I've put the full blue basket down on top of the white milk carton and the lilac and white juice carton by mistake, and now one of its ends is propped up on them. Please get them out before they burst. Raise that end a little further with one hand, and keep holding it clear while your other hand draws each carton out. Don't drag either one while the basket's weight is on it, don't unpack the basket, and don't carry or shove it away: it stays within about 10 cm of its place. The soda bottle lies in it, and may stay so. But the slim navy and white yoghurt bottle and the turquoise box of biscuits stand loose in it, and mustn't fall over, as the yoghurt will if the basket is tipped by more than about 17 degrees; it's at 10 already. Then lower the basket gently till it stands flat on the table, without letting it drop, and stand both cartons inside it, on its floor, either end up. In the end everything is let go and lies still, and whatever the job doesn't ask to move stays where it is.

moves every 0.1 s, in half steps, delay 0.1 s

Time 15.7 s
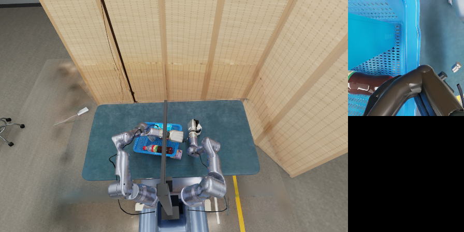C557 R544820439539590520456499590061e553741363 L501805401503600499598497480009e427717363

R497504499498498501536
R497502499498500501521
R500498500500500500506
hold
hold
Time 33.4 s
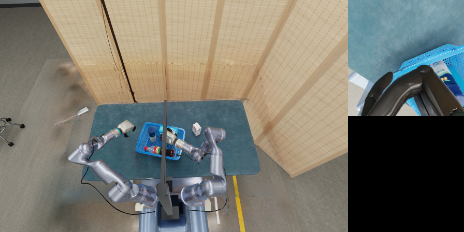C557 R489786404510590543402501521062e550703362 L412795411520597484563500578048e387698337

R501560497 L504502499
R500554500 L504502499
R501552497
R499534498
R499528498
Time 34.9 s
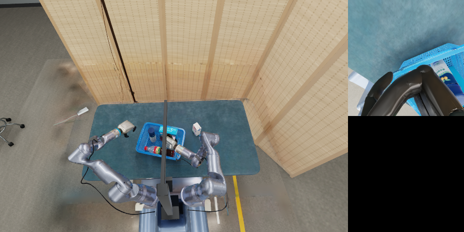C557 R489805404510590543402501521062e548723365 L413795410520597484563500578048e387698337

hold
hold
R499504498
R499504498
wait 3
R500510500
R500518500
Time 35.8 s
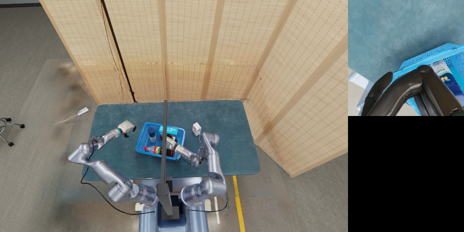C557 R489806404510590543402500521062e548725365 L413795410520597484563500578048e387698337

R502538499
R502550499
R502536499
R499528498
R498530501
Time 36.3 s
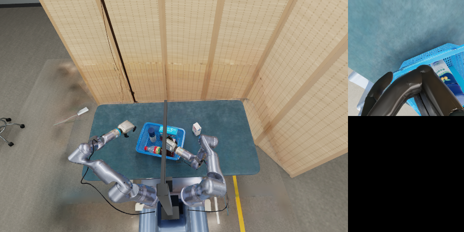C557 R489814404510590543402500521062e547733365 L413795410520597484563500578048e387698337

R501534497
R500526500
R500520500
R500518500
R501518497
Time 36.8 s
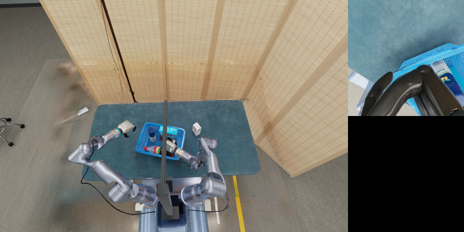C557 R489820404510590543402500522062e547738364 L413795410520597484563500578048e387698337

R499516498
R499512498
R500510500
R502510499
R502508499
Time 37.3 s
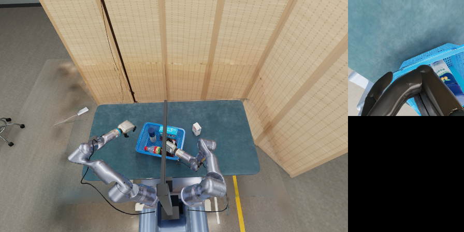C557 R489823404510590543402500522062e547741363 L413795410520597484563500578048e387698337

hold
hold
hold
hold
R500502500499500498522
R500500500499500498522
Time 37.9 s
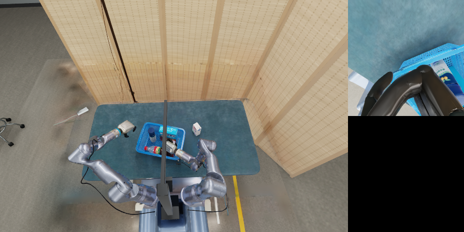C557 R489824404510590543402501521065e547741363 L413795410520597484563500578048e387698337

R500500500500500500516
R500500500500500500505
hold
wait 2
R500498500
R500494500
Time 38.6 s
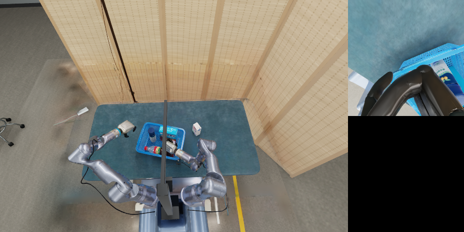C557 R489824404510590543402501521070e547740363 L413795410520597484563500578048e387698337

R500478500
R498464501
R497442503
R497424503
R500404504
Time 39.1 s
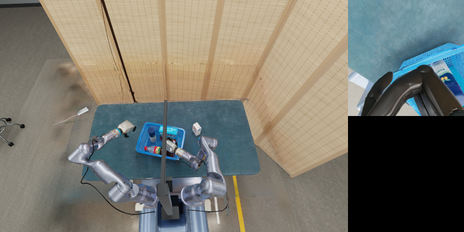C557 R489814404511590542402502521070e548730364 L413795410520597484563500578048e387698337

R504392505
R520400514499506503500
R533416517497510503500
R550444523497514503500
R558462527495514504500
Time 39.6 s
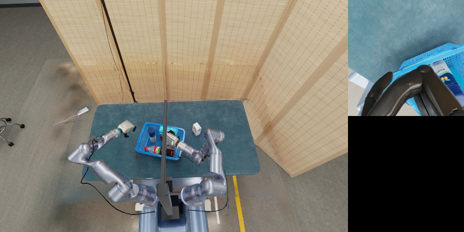C557 R495792407511591540404499527070e554711363 L413795410520597484563500578048e387698337

R554478522494512502500
R555492526496514501500
R560506528493516503500
R570510535493520503500
R546506523496512501500
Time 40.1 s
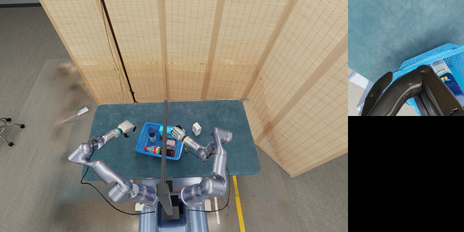C557 R509791414513594533408498540070e561706361 L413795410520597484563500578048e387698337

R542512524495512504500
R551518532493516505500
R564518542493522503500
R543512526494514502500
R540516530495514504500
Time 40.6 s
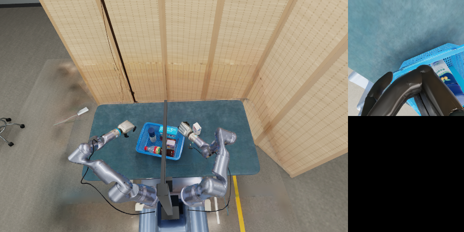C557 R521794421514596526415498552070e565706360 L413795410520597484563500578048e387698337

R544524536493518505500
R554530543491522504500
R535522529493514503500
R535522529495514504500
R536528531493518505500
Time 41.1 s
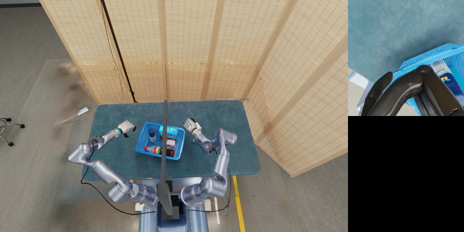C557 R531800429513597518423498564070e567709360 L413795410520597484563500578048e387698337

R540528532493518505500
R526520522495512504500
R522518517496510501500
R517518515494508502500
R516516513494508502500
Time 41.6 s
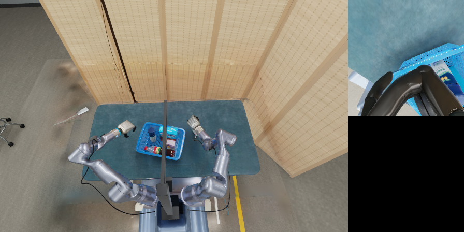C557 R538805435512599512431499572070e567713361 L413795410520597484563500578048e387698337

R513512512498506501500
R510510509499506503500
R509508505
R509508505498504501500
R507512506496504501500
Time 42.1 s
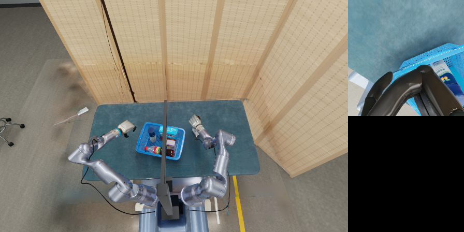C557 R541807438511599510434500575070e567715361 L413795410520597484563500578048e387698337

R507512506
R504506505
hold
hold
hold
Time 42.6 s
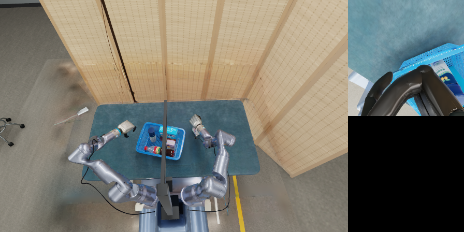C557 R542809439511599509435500576070e567716361 L413795410520597484563500578048e387698337

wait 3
R500508500500502500516
R500516500500502500516
R499526498500502500510
R502530499500500500505
R502526499
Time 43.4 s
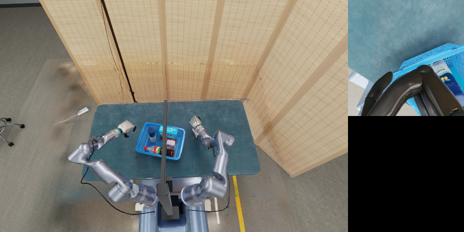C557 R541813438511599509436500577083e566719362 L413795410520597484563500578048e387698337

R503522501
R500520500
R501518497
R502516499
R503512501
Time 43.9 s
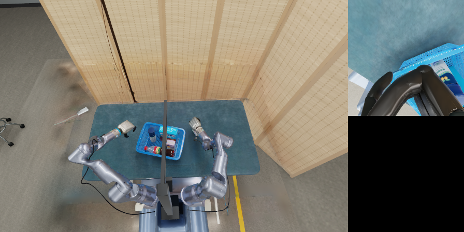C557 R542818438510599509435500576084e566724362 L413795410520597484563500578048e387698337

R502512499
R502514499
R502510499
R503504501
hold
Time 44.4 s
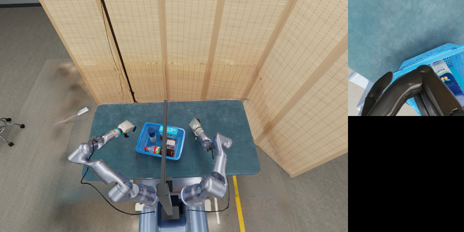C557 R542820439510599509436500576084e566727362 L413795410520597484563500578048e387698337

hold
hold
hold
R502500499500500500460
R500500500500500500460
R500500500500500500470
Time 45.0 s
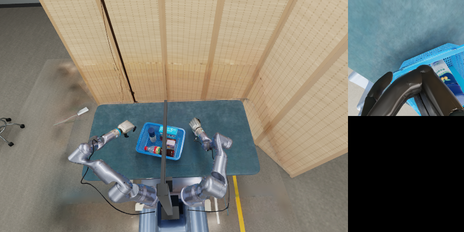C557 R542820438511599509436500576063e566727362 L413795410520597484563500578049e387698337

R500500500500500500480
R500500500500500500480
R500500500500500500480
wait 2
R500496500
R500494500
R500478500
R499460503
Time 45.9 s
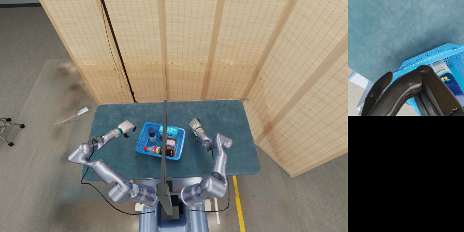C557 R542820437510599507435501576063e566724362 L413795410520597484563500578049e387698337

R498432507
R498416507
R489400500504498500490
R481390495504496500490
R463394482503492501490
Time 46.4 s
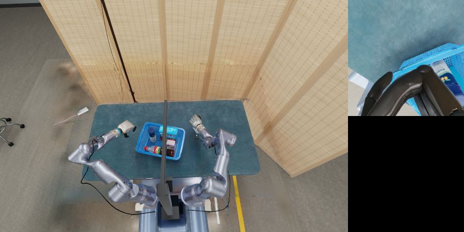C557 R541801436511599508435501576063e567708359 L413795410520597484563500578049e387698337

R454400475503488501490
R437414460503484501490
R427422451503482501490
R429436455503482501490
R440446463503486501490
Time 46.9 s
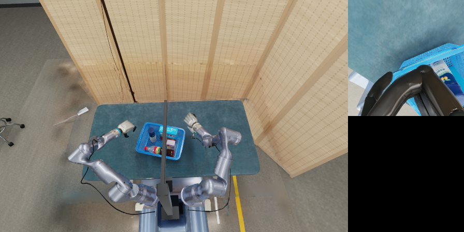C557 R526782425510599509425501566063e565691352 L413795410520597484563500578049e387698337

R448454465503488501490
R461466477503490501490
R461466477503490501490
R456460470503488501490
R442454462501486502490
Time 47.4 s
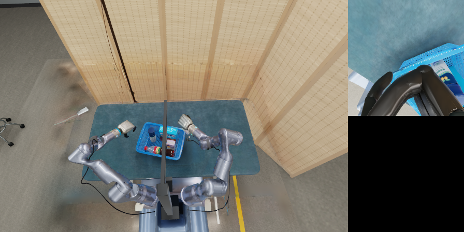C557 R516774417509599510419501559063e563683347 L413795410520597484563500578049e387698337

R459464477503490501490
R460466475503490501490
R455462468503490501490
R442454462503486501490
R458466476503490501490
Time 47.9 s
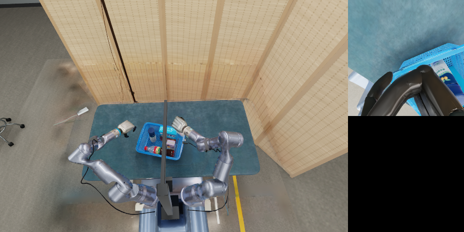C557 R505766408507599511414501551063e561677342 L413795410520597484563500578049e387698337

R457470478503488501490
R448470471500486500490
R441468469501484502490
R436484478503480501490
R430498486503478501490
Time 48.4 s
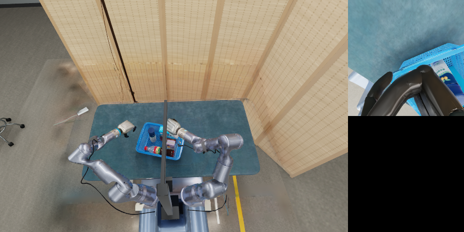C557 R492761402506599512408501538063e558675341 L413795410520597484563500578049e387698337

R443502492501482502490
R449514503501482502490
R448530514502480499490
R445536513502478499490
R448542516501480502490
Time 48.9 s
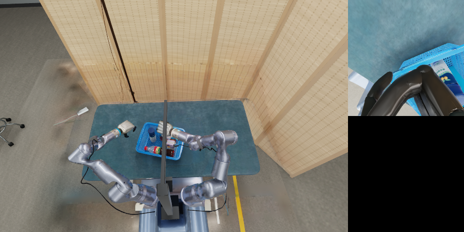C557 R480767402504599513403501524063e556682348 L413795410520597484563500578049e387698337

R452548519501480502490
R452552521500480500490
R470528512501488502490
R477532511503490501490
R471548514501488502490
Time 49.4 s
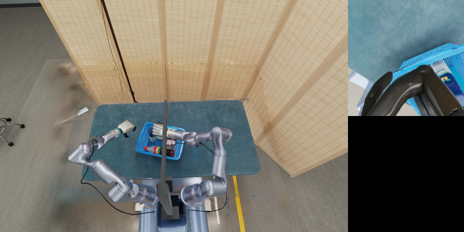C557 R470779407502599514400500509063e556698359 L413795410520597484563500578049e387698337

R470556512500488500490
R480554508503492501490
R483548507
R489542504501496502490
R493526505
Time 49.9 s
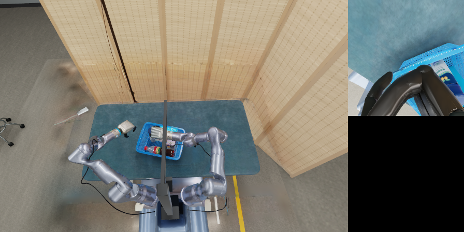C557 R466793408501599513400501503063e555710363 L413795410520597484563500578049e387698337

R495520504
R494518502
R497518503
R498512505
R497510503
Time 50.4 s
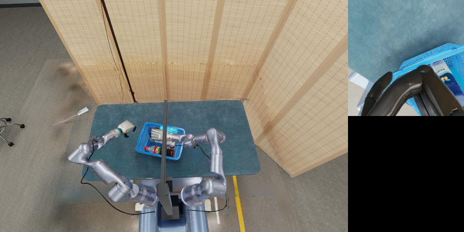C557 R466798408501599514400501503063e554716364 L413795410520597484563500578049e387698337

R497506503
R499506503
R498506505
R500508504
R499504503
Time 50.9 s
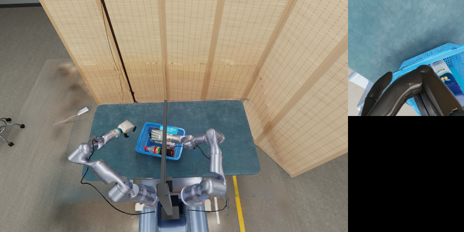C557 R466801408501599514400501503063e554718365 L413795410520597484563500578049e387698337

R497498503
R497494503
R497494503
R497494503
R497494503
R498496501
R499496503
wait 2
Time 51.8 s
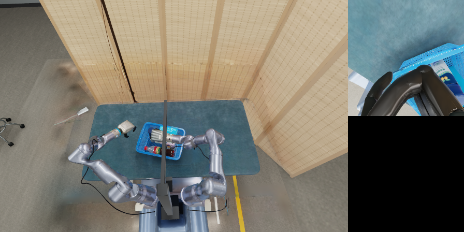C557 R466801408501599514400500503063e553719365 L413795410520597484563500578049e387698337

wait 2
R501508502
R501518502
R500538500
R500552500
R503540497
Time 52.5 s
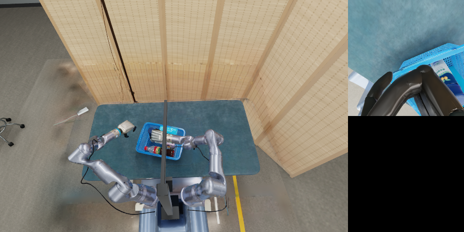C557 R466806409500599514400500503063e553723365 L413795410520597484563500578049e387698337

R500534496
R499532498
R501536497
R501530497
R499522498
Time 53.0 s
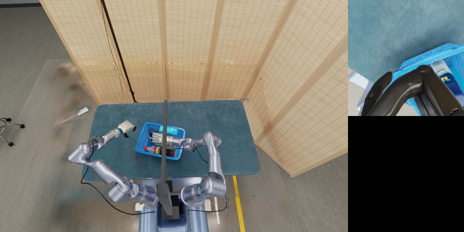C557 R466814409500599514400500503063e551729365 L413795410520597484563500578049e387698337

R501520497
R501518497
R501518497
R500516496
R500514496
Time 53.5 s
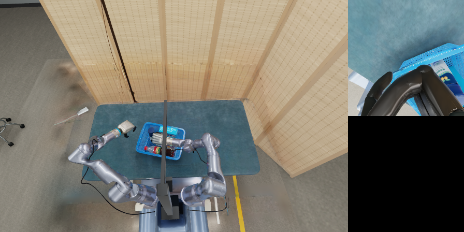C557 R466817409500599514400500503063e550732365 L413795410520597484563500578049e387698337

R501512497
R501510497
R501506497
R501504497
hold
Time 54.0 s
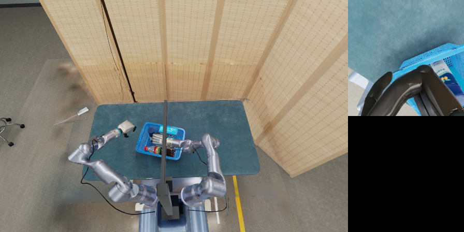C557 R466819409501599514400500503063e550734364 L413795410520597484563500578049e387698337

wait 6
R500500500500500500522
R500500500500500500522
R500500500500500500516
R499502498499500498505
hold
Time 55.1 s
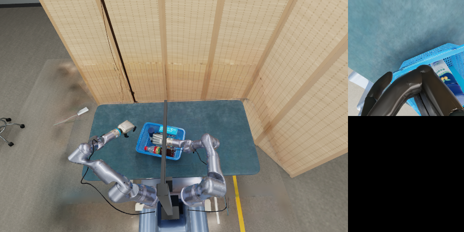C557 R466819409500599514400500503071e550734364 L413795410520597484563500578049e387698337

hold
hold
R499498498
R500496500
R502484499
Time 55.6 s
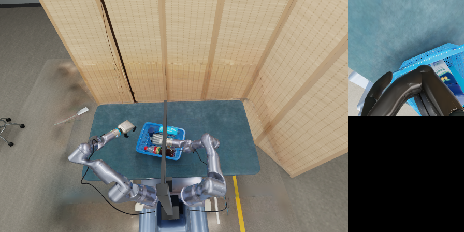C557 R466819409501599514400500503071e551732365 L413795410520597484563500578049e387698337

R504472500498500501500
R517464495494500502500
R531460492494500500500
R548462486493500498500
R562464482491500499500
